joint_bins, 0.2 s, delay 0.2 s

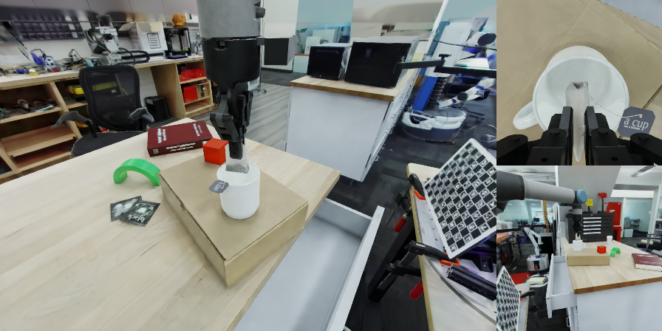R joints -161 -60 62 -92 -90 -174, 620 359 226, -1 0 -100, -22 97 0, 7. Camera 457 615 390, 40 -73 -56, -88 -48 -2

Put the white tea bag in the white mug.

128 128 135 119 128 126 1
